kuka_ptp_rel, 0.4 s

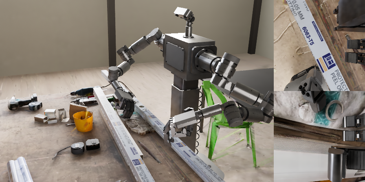R joints -42 64 23 -74 -45 -50 64, 384 -105 20, 19 1 -98, -38 -92 -8, 49, tips -59 -63 139, -71 -119 138, -48 -138 137, -6 -90 63. L joints -27 -58 -166 139 -116 -49 -133, 256 438 100, -29 -6 -96, 95 6 -29, 70, tips -58 73 136, -71 149 129, -51 179 130, -11 105 32. Camera 943 1678 861, -32 -88 -34, -94 34 0

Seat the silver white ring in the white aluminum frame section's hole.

R: PTP_REL {A1 -0.43, A2 0.36, A3 0.48, A4 0.67, A5 -0.33, A6 -0.45, A7 -0.35}
R: GRIP(51.6)
L: GRIP(72.9)
